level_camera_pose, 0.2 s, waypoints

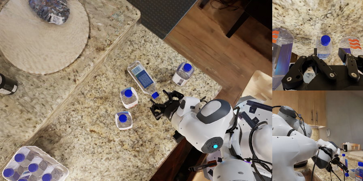R 87 1075 191, -41 71 58, -82 0 -58, 60. Camera 1150, 0 98 20, 100 0 0
R522769298459571558418500442060

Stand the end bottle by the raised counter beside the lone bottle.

R522769298459571557419500441060
